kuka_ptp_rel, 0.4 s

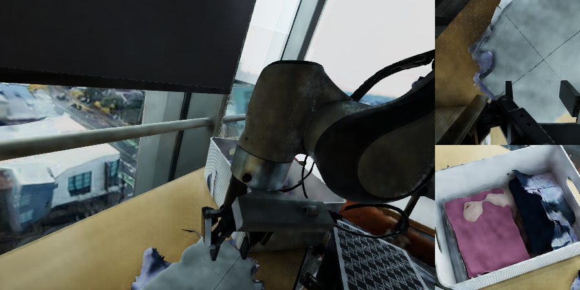R joints 22 26 6 -125 -6 149 69, 487 265 90, -1 -1 -100, 59 80 -1, 56. Camera 376 561 408, 53 -77 -35, -74 -62 25

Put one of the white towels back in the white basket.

PTP_REL {A1 0.26, A2 1.86, A3 -0.30, A4 0.69, A5 -0.29, A6 0.77, A7 0.05}
GRIP(15.5)
